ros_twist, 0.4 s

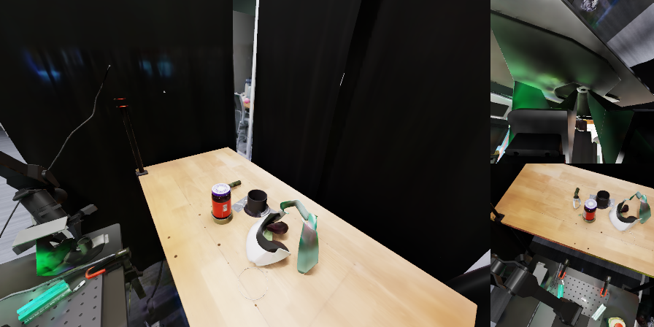R 83 265 0, 31 -49 -82, 76 64 -9, 14. Camera 332 -320 501, 48 74 -47, 85 -53 3

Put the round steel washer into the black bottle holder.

twist: {linear: {x: -0.005, y: -0.007, z: -0.006}, angular: {x: 0.00, y: 0.00, z: 0.00}}
gripper: {position: 0.015}
